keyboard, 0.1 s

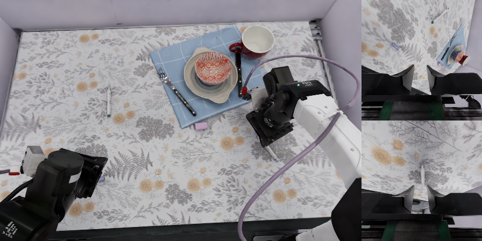R 267 690 170, -2 100 -2, 87 2 50, 36. L -203 596 78, -6 82 56, 40 -49 77, 37. Camera 746, 0 95 32, 100 0 0

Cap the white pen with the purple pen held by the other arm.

R> x1 L> a6 f8 s2 k3 q3 l1 x1
